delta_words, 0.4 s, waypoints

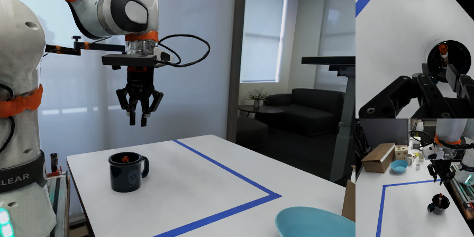R -109 156 667, -4 99 -11, -95 0 30, 32. Camera 370, 1 21 98, 100 -3 0

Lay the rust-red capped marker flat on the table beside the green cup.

R left 38 down 56 away 43 tipnear 10 ccw 25 tipleft 1 open 1
